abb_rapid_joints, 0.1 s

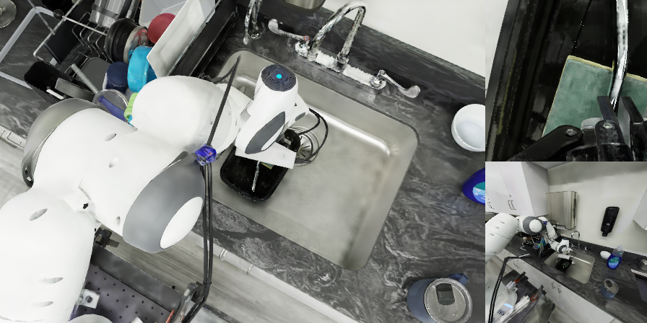R joints -5 53 -4 -101 3 149 -26, 599 -101 -97, -9 -2 -100, -24 97 0, 9. Camera 255 -222 943, 26 15 -95, 48 -88 0
MoveAbsJ [-4.8,53.2,-4.3,-101.1,3.3,148.9,-26.0], vmax, fine, tool0;
g_MoveTo 9.5;

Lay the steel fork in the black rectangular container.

MoveAbsJ [-4.7,52.6,-4.4,-101.7,2.8,149.1,-25.8], vmax, fine, tool0;
g_MoveTo 0.0;
